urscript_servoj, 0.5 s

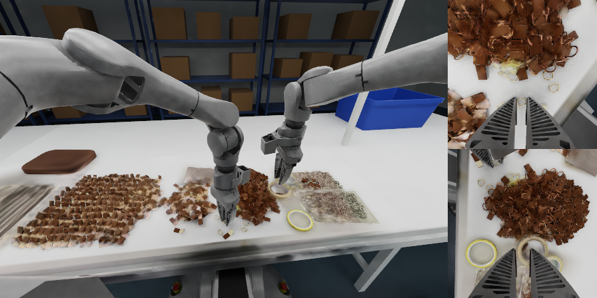R joints 28 -40 -126 -98 30 -36 57, 310 -190 120, 12 0 -99, 97 20 11, 27. L joints -18 9 126 -80 -132 58 19, 201 19 15, 0 0 -100, -77 -64 0, 19. Base. Camera -237 26 577, 86 0 -51, 0 -100 0
servoj([0.4925, -0.7027, -2.1925, -1.7169, 0.5224, -0.6206, 0.9963]) # right
rq_move(198) # right
servoj([-0.3213, 0.1657, 2.1982, -1.4026, -2.3094, 1.0135, 0.3273]) # left
rq_move(215) # left
set_base([0.000, 0.000, 0.0000])

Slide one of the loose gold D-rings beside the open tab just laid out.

rq_move(195) # right
servoj([-0.3443, 0.1846, 2.1987, -1.4586, -2.3487, 1.0014, 0.3669]) # left
rq_move(224) # left
